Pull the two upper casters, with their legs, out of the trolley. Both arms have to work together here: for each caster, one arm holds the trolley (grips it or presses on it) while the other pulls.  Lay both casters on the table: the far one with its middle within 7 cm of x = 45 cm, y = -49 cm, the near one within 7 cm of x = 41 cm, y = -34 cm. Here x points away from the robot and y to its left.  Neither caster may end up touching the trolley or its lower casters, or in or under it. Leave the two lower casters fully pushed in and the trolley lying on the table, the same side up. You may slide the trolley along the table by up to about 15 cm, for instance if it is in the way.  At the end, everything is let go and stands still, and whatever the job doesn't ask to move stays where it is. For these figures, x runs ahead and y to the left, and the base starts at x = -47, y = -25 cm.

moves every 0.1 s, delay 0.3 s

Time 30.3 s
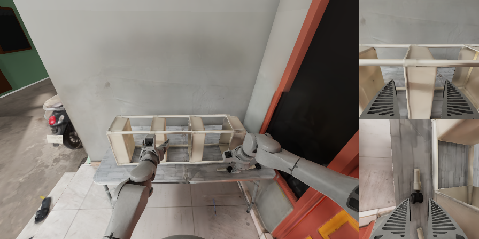C532 R578673392500593537499463593044e604585280 L470630402499534594600499501119e445608241 E500533

R499493495 L501499491
R499495497 L502500494
R499492496e509492499 L502496493
R499488494e512490499 L502491491
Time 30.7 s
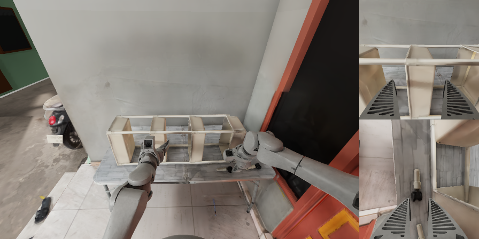C532 R578669391500593538499463593044e607584279 L470629398499534594600499501119e445608238 E500533

R501483497 L501489490
R500485496 L501489490
R499491496 L501494493
R500495499 L501498497
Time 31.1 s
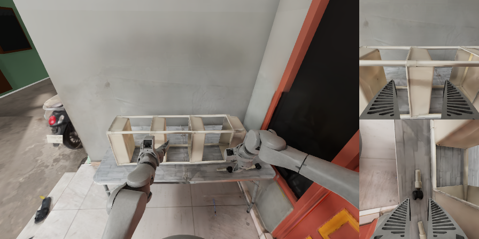C532 R578665390500593537499463593044e609581279 L470626395499534594600499501119e445608236 E500533

R499498499 L501501499
R499498499
hold
hold
